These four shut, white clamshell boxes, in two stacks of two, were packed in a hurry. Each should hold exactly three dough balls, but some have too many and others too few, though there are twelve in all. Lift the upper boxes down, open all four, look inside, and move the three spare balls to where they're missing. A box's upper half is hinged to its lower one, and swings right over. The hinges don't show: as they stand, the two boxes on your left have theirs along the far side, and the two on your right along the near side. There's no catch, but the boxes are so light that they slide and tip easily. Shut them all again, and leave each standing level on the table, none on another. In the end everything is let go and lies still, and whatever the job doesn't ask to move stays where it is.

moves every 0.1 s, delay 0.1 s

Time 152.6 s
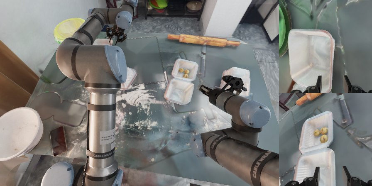C559 R569665351484568572582550472041 L442673454450586501586550490039

R495517501507505498500 L493518517
R495517501507505498500 L492519517
R495518501507505498500 L492519517501501500500
R494518501507505498500 L492519517
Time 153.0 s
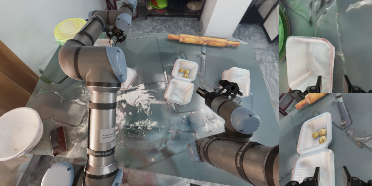C559 R567669351488564576582550471041 L441677458450587502586550491039

R495516501506505498500 L493517514
R494517501506505498500 L493516511
R494518501507505498500 L493515507499499500500
R493520501508506497500 L493515505
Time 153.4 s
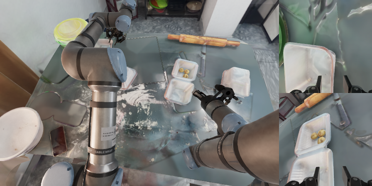C559 R566673352492560580582550471041 L439680461450587503586550490039

R493521501508506497500 L493515503497498500500
R492522501508506497500 L493515502497498500500
R492522502508506497500 L496516499495499501493
R491522502507505498500 L499516497493500501493
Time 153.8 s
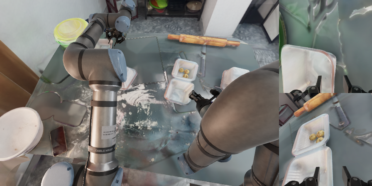C559 R564678352498554584581550470041 L438683462450586501586550491039

R491520502507504498500 L501516496492501501493
R491519503506504498500 L507512493491503502486
R491517503505503498500 L513509491490505502493
R491517503505503499500 L517506490490506502493
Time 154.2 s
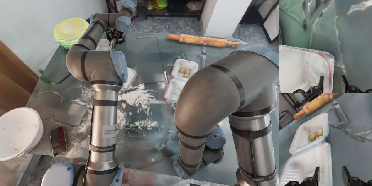C559 R562683353502549587581550470041 L438686462449586497585550487032

R493513503504502499500 L516504491492506501493
R495510502503502499500 L516503490492506502495
R497506501 L516503490492506502500
R498504501 L517502489492506502500
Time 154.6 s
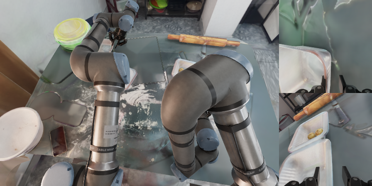C559 R561686353504546589581550470041 L441687459447585493584550480025

R499502500 L516502489492506502490
L515502489493506502500
L514502490493505502500
L513502490494505502500
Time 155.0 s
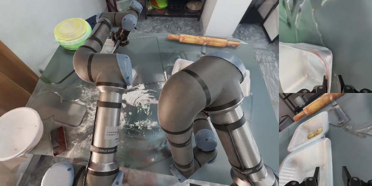C559 R560686353505545589581550470041 L445686457445583491582550472018

L512503491494505502505
L510503492495504502505
L509503493495504502505
L508503494496503502505
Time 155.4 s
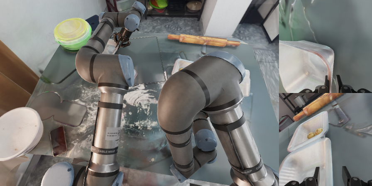C559 R560687353505545589581550470041 L448686455444582489580550467017

L507502494496503501500
L507502494496503501500
L506502494497502501500
L506503495497502501500
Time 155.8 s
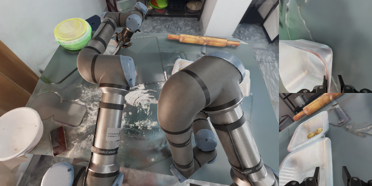C559 R560687353505546589581550470041 L450686453442581488578550464020

L505503495497502501500
L505503496497502501500
L504503496498502501500
L504503496
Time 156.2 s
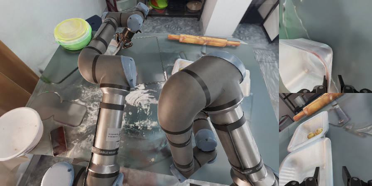C559 R560686353505546589581550470041 L451686452442580487577550461020

L504503496498502501500
L504503496
L504501497
L503500497498501501500
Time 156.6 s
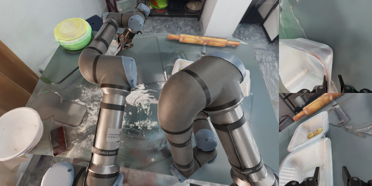C559 R560686353505546589581550470041 L452687452441580487576550460020

L503500496
L503500497498502501500
L503501497
L503502498498502501500
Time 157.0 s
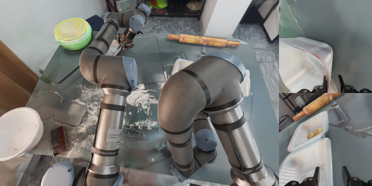C559 R560686353505546589581550470041 L453686451440579487576550458020

L502502498
R500500500500500500460 L501501498499501500480
R500500500500500500460 L501501499499500500480
R500500500500500501460 L500502500499500500480
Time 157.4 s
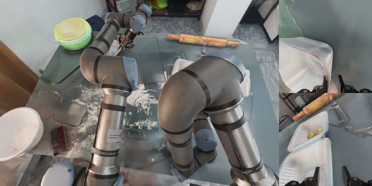C559 R560686353505546589581550470040 L453686450439578487575550457020

hold
R500500500500500500475 L500502500500500500493
R500500500499500500489 L500502500500500500493
R500500500500500500490 L500502500500500500493
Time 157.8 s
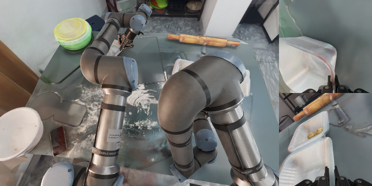C559 R560686353505546589581550470010 L453686450439578486575550456006

R500500500499500500490
R500500500500500500490
hold
hold
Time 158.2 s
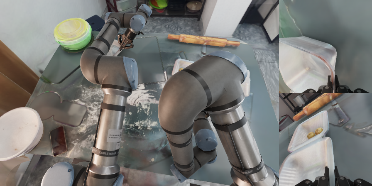C559 R560686353505546589581550470010 L453686450439578486575550456006

hold
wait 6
R500495500494500502490
R500489500487500504490
R500487500485500505490
